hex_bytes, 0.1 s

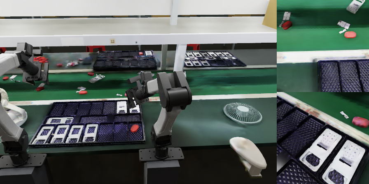R -22 594 928, -53 60 60, 76 1 65, 62. L -529 460 942, -2 67 74, 100 -1 3, 73. Camera 677, 0 48 88, 100 0 0

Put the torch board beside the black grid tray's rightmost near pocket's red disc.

83584984A7A881A84B24C800800800800800800035
